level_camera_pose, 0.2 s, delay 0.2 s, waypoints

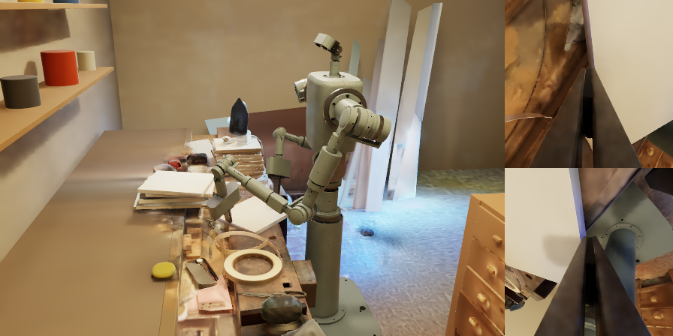R 117 861 1989, -8 90 -43, 67 37 64, 0. L -102 864 1722, 10 88 46, 68 -40 61, 0. Camera 970, 0 34 94, 100 0 0
R529715747492590457567537564000 L475716680510588546568460561000

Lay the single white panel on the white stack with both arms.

R529717747492590457568536564000 L475718681511589545569461561000
